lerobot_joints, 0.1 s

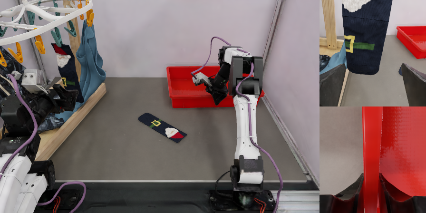R joints -3 139 126 -73 -20 -96, 493 -305 41, 6 35 -93, 100 5 8, 16. L joints 5 6 16 3 19 -12, 229 263 267, 95 -24 20, -27 -95 13, 79. Camera -462 -50 712, 81 0 -59, 0 -100 0
{"right_j1.pos": -3.1, "right_j2.pos": 139.4, "right_j3.pos": 126.3, "right_j4.pos": -73.3, "right_j5.pos": -19.9, "right_j6.pos": -96.5, "right_grip.pos": 18, "left_j1.pos": 4.7, "left_j2.pos": 5.6, "left_j3.pos": 15.9, "left_j4.pos": 2.9, "left_j5.pos": 18.9, "left_j6.pos": -11.7, "left_grip.pos": 88}

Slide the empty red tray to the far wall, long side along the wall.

{"right_j1.pos": -3.1, "right_j2.pos": 139.4, "right_j3.pos": 126.4, "right_j4.pos": -73.2, "right_j5.pos": -19.1, "right_j6.pos": -96.0, "right_grip.pos": 61, "left_j1.pos": 4.7, "left_j2.pos": 5.6, "left_j3.pos": 15.9, "left_j4.pos": 2.9, "left_j5.pos": 18.9, "left_j6.pos": -11.7, "left_grip.pos": 87}
